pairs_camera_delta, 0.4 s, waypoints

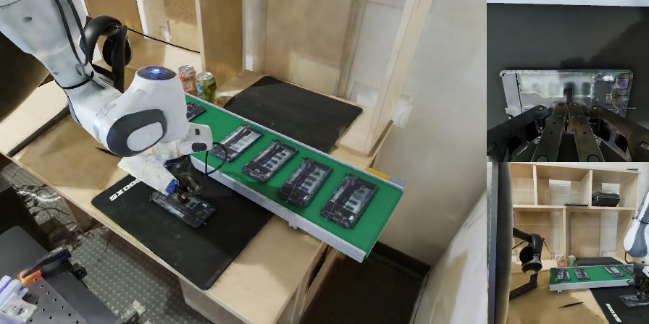R -151 92 833, 1 74 67, 80 39 -45, 0. Camera 646, -1 -74 -67

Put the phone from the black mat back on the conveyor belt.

position x=+0 y=-6 z=-5 rotation rx=+0.0 ry=+0.1 rz=+0.0 grip=+1
